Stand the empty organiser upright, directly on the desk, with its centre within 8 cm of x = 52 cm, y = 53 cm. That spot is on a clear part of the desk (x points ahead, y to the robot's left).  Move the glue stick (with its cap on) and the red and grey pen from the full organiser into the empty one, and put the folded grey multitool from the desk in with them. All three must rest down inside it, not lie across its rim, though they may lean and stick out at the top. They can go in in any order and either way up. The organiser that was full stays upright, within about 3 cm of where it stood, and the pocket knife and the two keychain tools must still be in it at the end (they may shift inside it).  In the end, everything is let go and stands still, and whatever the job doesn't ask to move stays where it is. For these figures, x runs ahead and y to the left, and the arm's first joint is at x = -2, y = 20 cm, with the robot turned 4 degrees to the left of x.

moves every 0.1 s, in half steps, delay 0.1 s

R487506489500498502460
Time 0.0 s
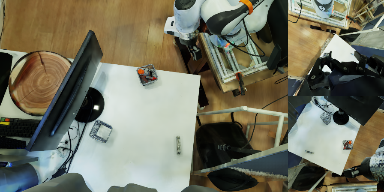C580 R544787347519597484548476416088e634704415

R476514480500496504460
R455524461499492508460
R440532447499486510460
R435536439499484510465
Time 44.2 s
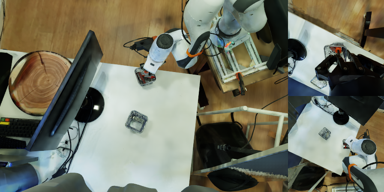C580 R501856347484598493593517531033e571703379

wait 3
R500486500
R500470500
R487454491505500488507
R476440480510500475507
R472442478510500475506
R474452478508500479500
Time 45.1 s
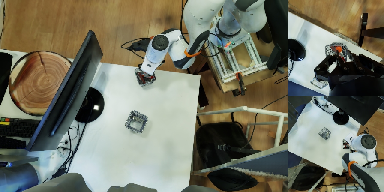C580 R498852345491600497594509532040e572702380

R485470485507500481500
R495484490507500483500
R499492492505500488500
R502496494503500492500
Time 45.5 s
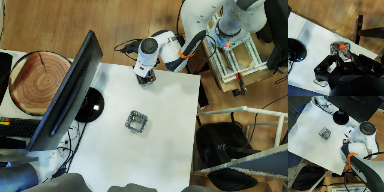C580 R495848344497600500595503532040e572702380

R506500496502502494500
R508500497502502494500
R508498497502502494500
R506496498
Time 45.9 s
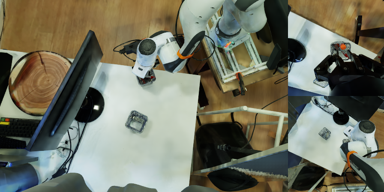C580 R496848344499600501595501532040e571702380

R504494496
R504496496
R504498496
hold
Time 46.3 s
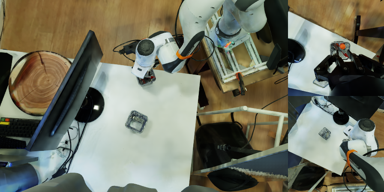C580 R496848343500600501595499531040e571702380

hold
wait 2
R499510508500498500495
R495520516500498500495
R494532521
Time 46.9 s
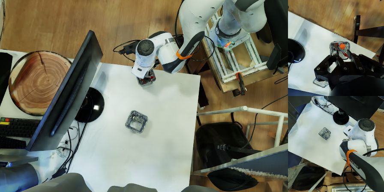C580 R496848343501600501595499531035e571702380

R492542523
R489546519
R487544513
R487536509498498504500
